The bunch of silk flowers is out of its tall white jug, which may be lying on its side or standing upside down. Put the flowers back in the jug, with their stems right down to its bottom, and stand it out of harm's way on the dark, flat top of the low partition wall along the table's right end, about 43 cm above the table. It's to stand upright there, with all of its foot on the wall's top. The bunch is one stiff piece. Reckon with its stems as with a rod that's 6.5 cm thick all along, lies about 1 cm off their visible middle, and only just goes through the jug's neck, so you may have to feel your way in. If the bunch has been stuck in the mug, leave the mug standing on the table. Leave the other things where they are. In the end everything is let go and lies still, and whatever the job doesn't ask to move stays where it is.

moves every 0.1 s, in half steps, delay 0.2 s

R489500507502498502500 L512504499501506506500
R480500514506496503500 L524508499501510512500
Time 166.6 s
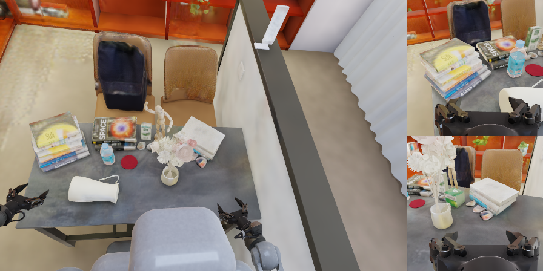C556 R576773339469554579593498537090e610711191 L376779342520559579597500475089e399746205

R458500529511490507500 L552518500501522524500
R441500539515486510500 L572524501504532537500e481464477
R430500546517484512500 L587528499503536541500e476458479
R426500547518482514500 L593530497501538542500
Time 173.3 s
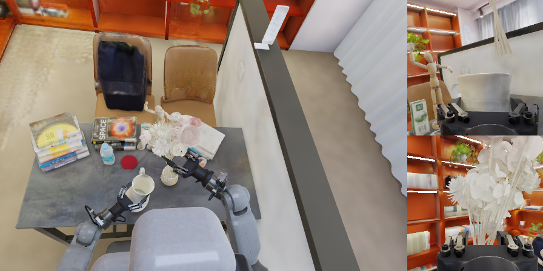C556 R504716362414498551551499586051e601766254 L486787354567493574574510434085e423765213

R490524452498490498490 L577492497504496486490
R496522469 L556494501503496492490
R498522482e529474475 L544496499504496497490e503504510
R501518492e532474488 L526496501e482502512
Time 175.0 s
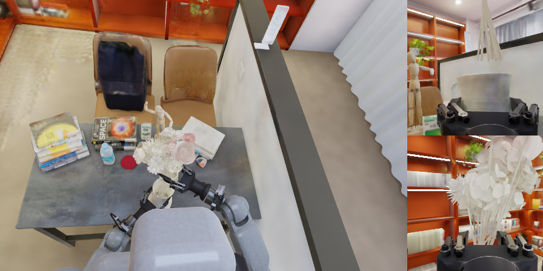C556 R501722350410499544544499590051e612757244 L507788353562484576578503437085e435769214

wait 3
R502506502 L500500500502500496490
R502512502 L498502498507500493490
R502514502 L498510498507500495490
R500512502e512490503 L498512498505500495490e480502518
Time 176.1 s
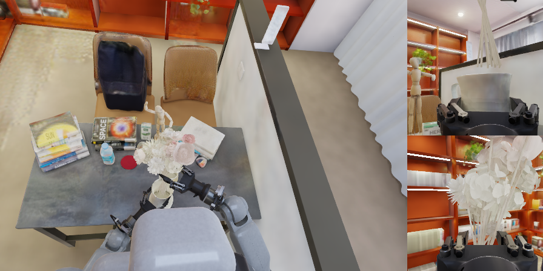C556 R501724350410499544544498590051e614755243 L507788353561475575578502438085e433770217

R502514502 L500510498
R502508502 L500510498
L500512498e486500512
L502516500e484500514
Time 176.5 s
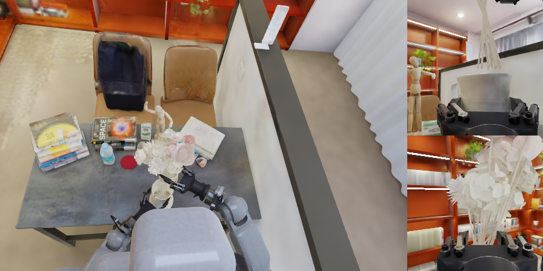C556 R502727351411499545545498589051e614755243 L507790353561475575578502438085e433770219

L500522500
L498520498
L498520498
L498520498
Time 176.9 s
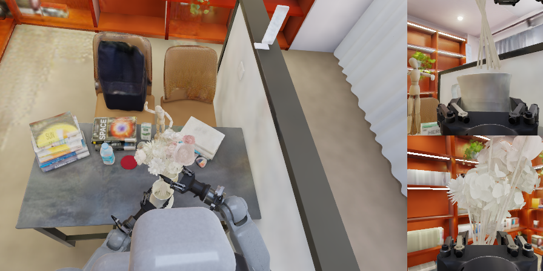C556 R502727351410499545545498590051e614755243 L507790353561473575578503437085e431770220

L498520498
L498520498
L498520498
L500500500500500500490
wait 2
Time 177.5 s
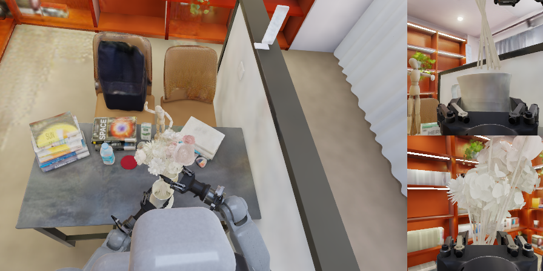C556 R502727351410499544544499590051e614755243 L507790353561472574578503437085e431770221

hold
R500506502
R498510504
R498512504
R498512502
R500514500
R500514498
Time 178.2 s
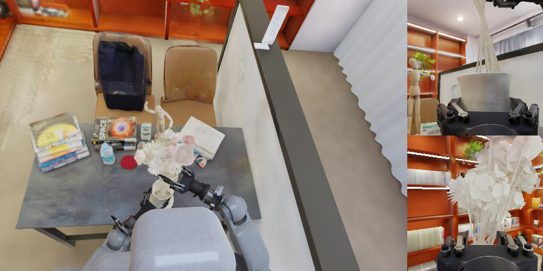C556 R501728351410499544544499590051e614755243 L507790353561472574578503437085e431770221

R500516498
R498516500
R498516500
R500514498
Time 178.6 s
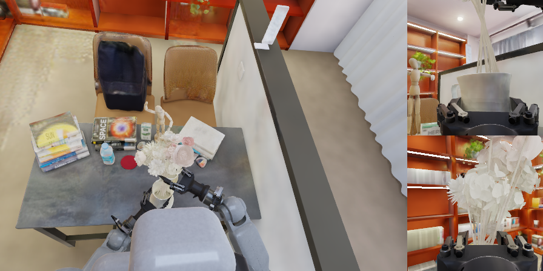C556 R501731351410499544544498590051e613755242 L507790353561472574578503437085e431770221

R500514498
R500516500
R498516500
R500516500
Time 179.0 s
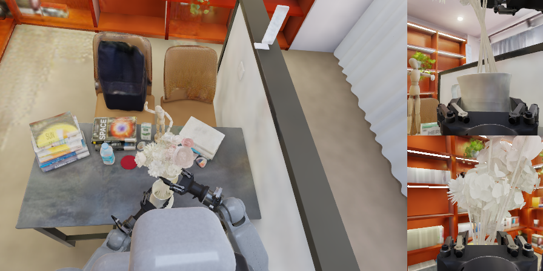C556 R501733351410499544544498590051e613755241 L507790353561472574578503437085e431770221

R500514498
R500516498
R498516498
R498516500
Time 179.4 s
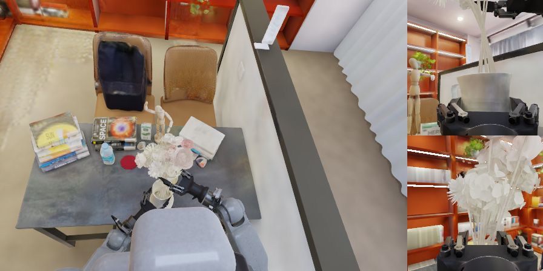C556 R501736352410499544544498590051e613755240 L507790353561472574578503437085e431770221

R498508498e489508493
R500504498e489506493
hold
hold
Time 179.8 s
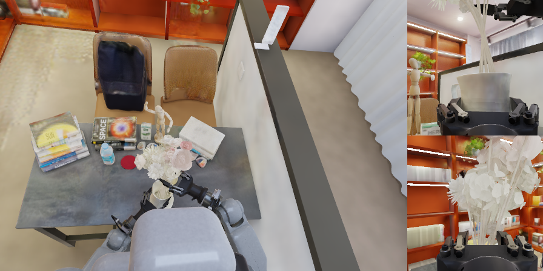C556 R501738351410499544544499590051e612756239 L507790353561472574578503437085e431770221

R502518500
R502536500
R500554498
R499560496
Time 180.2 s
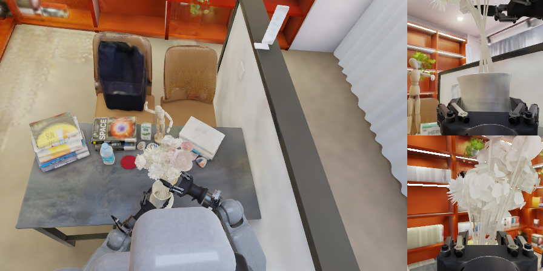C556 R501740351410499544544498590051e611756238 L507790353561472574578503437085e431770221

R499570496
R500576498e470516478
R500550498e468518482
R500546500
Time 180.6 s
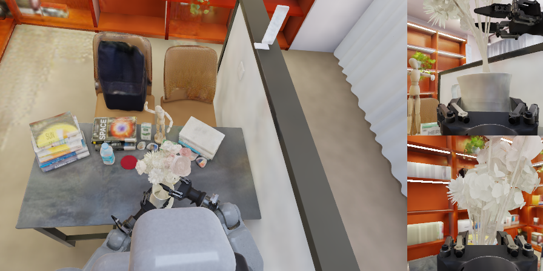C556 R502752351410499544544497590051e609757236 L507790353561472574578503437085e431770221

R500556498
R500554498
R498544498e467516486
R498540498e462518485
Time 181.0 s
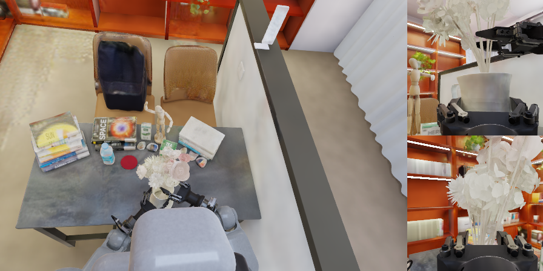C556 R502762351410499544544498590051e605759233 L507790353561472574578503437085e431770221

R501534504
R502526502
R500522500
R498520500e469514492
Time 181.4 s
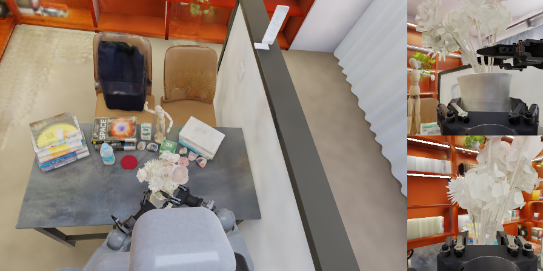C556 R502770351410499544544498590051e599762231 L507790353561472574578503437085e431770221

R498516500e465516490
R501510506
R501510504
R500512502
